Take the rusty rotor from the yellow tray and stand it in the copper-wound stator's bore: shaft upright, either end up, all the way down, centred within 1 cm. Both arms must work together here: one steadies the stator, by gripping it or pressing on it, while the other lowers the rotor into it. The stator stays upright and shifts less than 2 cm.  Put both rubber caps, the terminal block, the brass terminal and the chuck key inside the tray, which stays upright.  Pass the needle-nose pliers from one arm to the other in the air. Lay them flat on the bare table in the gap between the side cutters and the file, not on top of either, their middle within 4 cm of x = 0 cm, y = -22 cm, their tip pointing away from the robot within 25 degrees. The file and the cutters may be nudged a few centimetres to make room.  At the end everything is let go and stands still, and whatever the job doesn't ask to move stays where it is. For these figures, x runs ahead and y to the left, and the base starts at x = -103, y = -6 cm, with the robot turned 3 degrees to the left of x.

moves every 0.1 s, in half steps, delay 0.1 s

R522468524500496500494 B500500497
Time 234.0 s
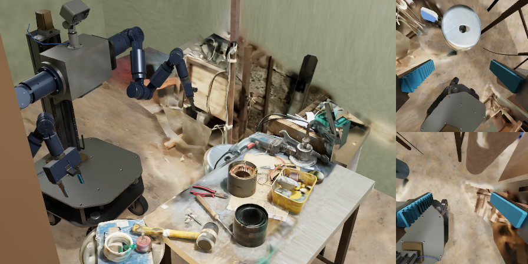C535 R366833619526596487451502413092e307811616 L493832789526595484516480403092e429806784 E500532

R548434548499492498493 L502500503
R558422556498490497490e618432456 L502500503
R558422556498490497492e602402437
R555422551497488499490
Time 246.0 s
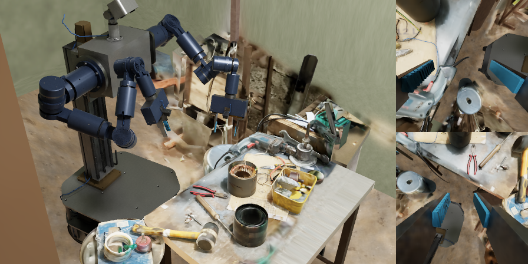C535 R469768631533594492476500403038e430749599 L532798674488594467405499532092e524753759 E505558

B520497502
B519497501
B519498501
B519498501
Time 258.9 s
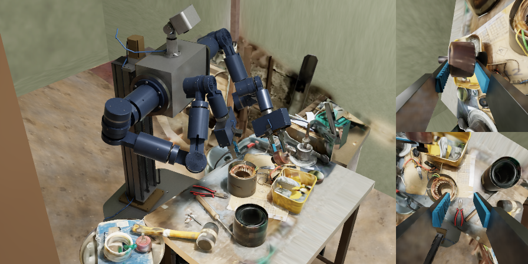C535 R537768596533594494480501402037e499749562 L584784619526565429435566536037e570778726 E505558

R506502515501500497500 L483502501491504489490e451542508
R508504518 L477500501489504485490e436552507
R509504520 L470504502488504488490
R508502518 L478500499491504489490
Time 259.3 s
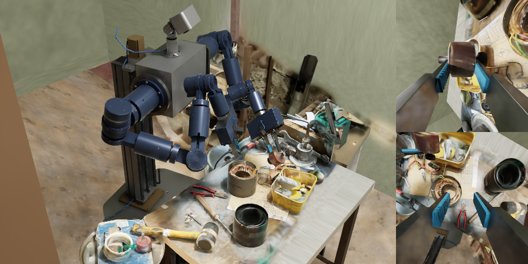C535 R539769601534594494480501402037e499749565 L579784619531555422444576532037e560787730 E505558

R507502517502500499500 L478502500493504488490e444536512
R508502518 L474502500489504485490e428544515
R509504520 L470506502488504488490
R508502518502500499500 L477502501490504487490
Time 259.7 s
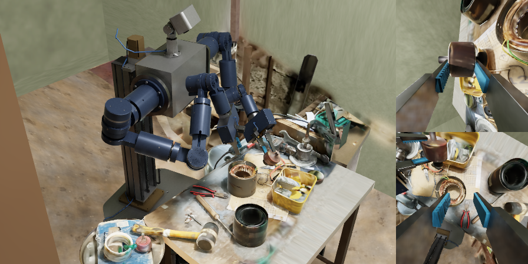C535 R541769604535594495480502402037e500749567 L574785619533548419452583529037e550794734 E505558

R510502518 L477502501490504487490e438530522
R510502518 L474502500489504485490e422532522
R509502520502500499500 L472506501490504487490
R508502518 L475502502490504487490
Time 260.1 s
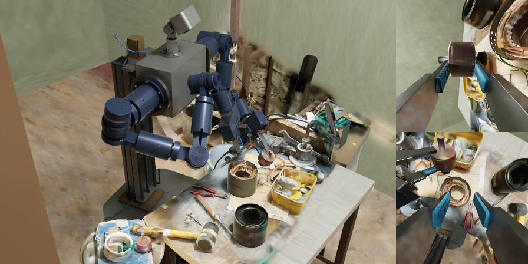C535 R543770608535594496479503402037e501748569 L569785619535537414462590524037e539799740 E505558

R508504518502500499504 L475502502490504487490e437518524
R508504518 L474502500490504487490e423518524
R508502518 L472504501491504489490
R508502518 L474502500490504487490
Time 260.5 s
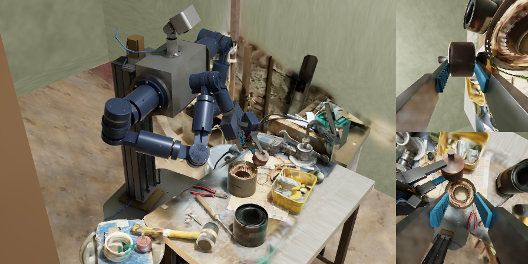C535 R544770612535594497480504402040e501748571 L563785619535527410473595518037e528803746 E505558

R504502509 L478502500491504489490e440506523
L479502502493504488490e433504517
L481502501492502492490
L483502501492502492490
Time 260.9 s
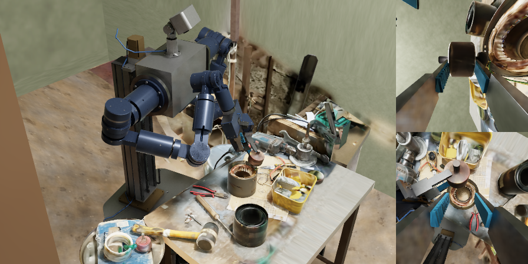C535 R545771614535594497480505402040e501748573 L558786619534517408483598512037e517804751 E505558

L485500500494502492490
L487500499494502492490e462498507
L491500499496502495490e460496504
L490502502497502497490
